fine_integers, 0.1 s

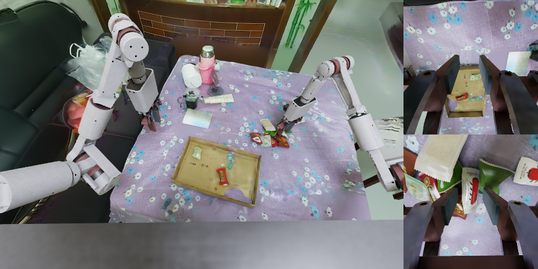R 576 -368 38, 0 1 -100, 45 -89 0, 38. L 498 145 197, 1 -1 -100, 96 -30 1, 30. Base. Head 0 57. Camera 117 1 716, 54 -2 -84, -1 -100 1
57598,-36781,3804,-30493,-7337,-22,3850,49801,14536,19736,25186,18573,-25,2983,0,0,0,0,9996

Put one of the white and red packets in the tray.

57376,-36854,3339,-30530,-7362,93,3996,49800,14548,19714,25159,18597,-1,3044,0,0,5,0,9986
